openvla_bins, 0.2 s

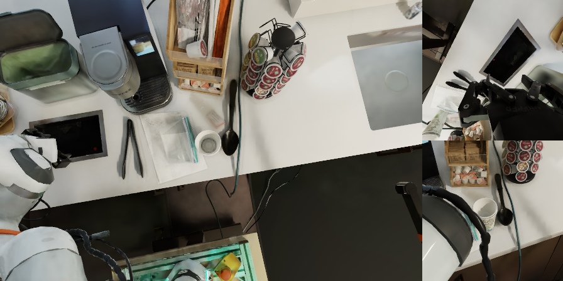R -499 21 883, -3 -3 100, -72 -69 -5, 87. Camera 1028, 0 -14 -99

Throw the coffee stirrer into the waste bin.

128 128 128 128 128 128 254
